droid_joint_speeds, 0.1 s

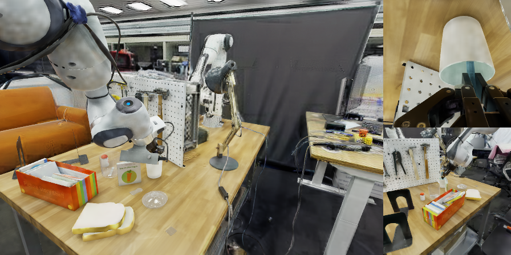R joints -28 51 34 -110 22 190 -59, 733 32 100, 56 25 -79, -39 92 2, 11. Camera 161 -475 481, 83 46 -31, 50 -87 4

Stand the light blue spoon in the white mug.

[0.04, -0.01, -0.05, 0.01, -0.02, -0.01, 0.04, 1.00]
